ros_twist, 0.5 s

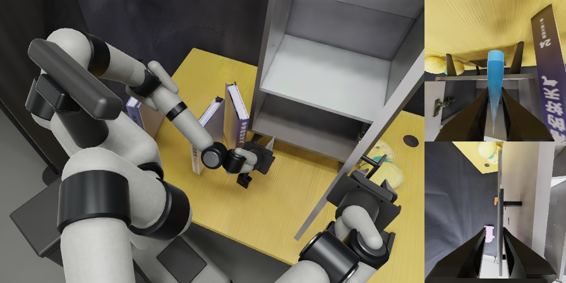R 308 -396 523, 94 6 -35, -7 100 0, 32. L 433 -108 162, 81 8 -58, -10 100 0, 23. Camera -106 -365 1064, 41 38 -83, 69 -73 1

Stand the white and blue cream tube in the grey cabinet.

right_twist: {linear: {x: 0.000, y: 0.000, z: 0.000}, angular: {x: 0.00, y: 0.00, z: 0.00}}
right_gripper: {position: 0.032}
left_twist: {linear: {x: 0.037, y: -0.016, z: 0.042}, angular: {x: 0.00, y: 0.00, z: 0.00}}
left_gripper: {position: 0.018}
